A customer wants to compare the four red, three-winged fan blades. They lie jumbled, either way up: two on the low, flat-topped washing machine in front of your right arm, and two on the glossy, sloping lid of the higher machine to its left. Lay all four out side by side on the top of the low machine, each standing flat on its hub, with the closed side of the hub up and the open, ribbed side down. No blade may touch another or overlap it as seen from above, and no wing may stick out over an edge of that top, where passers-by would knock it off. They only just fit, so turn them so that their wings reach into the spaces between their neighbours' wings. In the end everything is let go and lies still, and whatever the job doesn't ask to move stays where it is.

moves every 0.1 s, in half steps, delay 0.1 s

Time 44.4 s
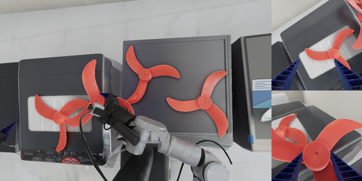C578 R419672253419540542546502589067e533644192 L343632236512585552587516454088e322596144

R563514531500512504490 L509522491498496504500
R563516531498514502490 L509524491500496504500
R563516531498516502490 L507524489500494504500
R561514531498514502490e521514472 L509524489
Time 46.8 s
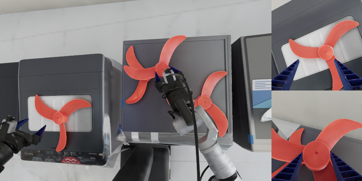C578 R495693291462546580591506540067e548649176 L352659227505585553593515467088e325590132

R561520529494520497490e485518508 L509524489500500496500
R559518531496520498490e483520510 L509526491
R561524529494522497490 L509526493502500496500
R561524529492522497490 L511526493503500494500e509490491
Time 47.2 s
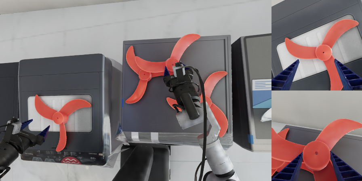C578 R508697297475550583596505526067e545652178 L354663226507584555594513468088e326590130

R555518530492522497490 L509526491503500494500
R559522529492526495490 L507526491503500494500
R557526529491526495490 L509526491
R550528524489528495490 L509524493501500494500
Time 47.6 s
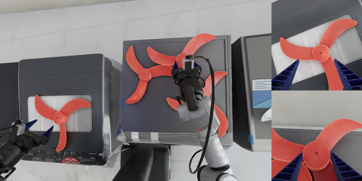C578 R520702303491556582600503509067e540653182 L355668225510582557594510469088e327589128

R542524521489528495490 L511522495503500492500
R519516512494516497490 L505514494
R508520505498508500490 L507512495500500496500
R504530500496504500490 L506512499503502494500
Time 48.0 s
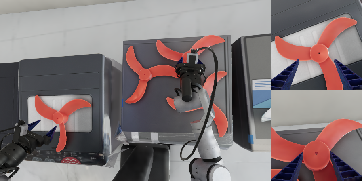C578 R527707306505561579600501493067e534653188 L356672224513580558595507469088e327589128

R500530500496504500490 L506514497
R500516502 L504510496
R498514502 L506508497500500498500
R500514502 L506508499502500496500
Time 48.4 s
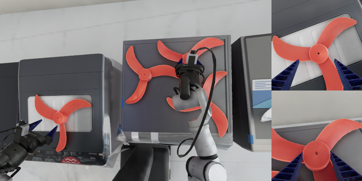C578 R527712306507562578600501490067e531655189 L356673224514579559595506469088e327589128

R500514500 L506510497
R500512498 L504508496
R500514498 L506506497500502496500
R500516498 L506506499
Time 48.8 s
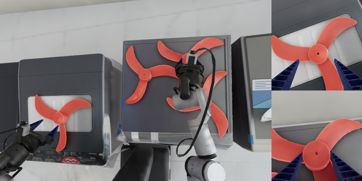C578 R527713307507562578600501490067e531655189 L356675224515579560595505469088e327589128

R500514498 L502504500
R500512498 L504502500
R500508498e494512497 L504504498
R500506498e496510496 L506502499
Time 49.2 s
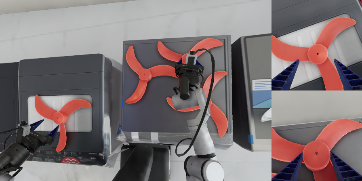C578 R527715307507562578600501490067e530656189 L357675224516578560595504469088e327589128

R500504498 L506502499
L506502499
L506502499
L504500498
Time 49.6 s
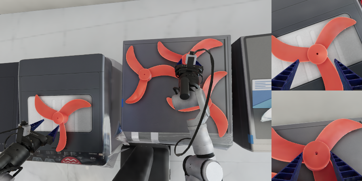C578 R527716307507562578600501490067e529657189 L357676224517578560595504469088e327589128

hold
hold
hold
hold
R500500500500500500523
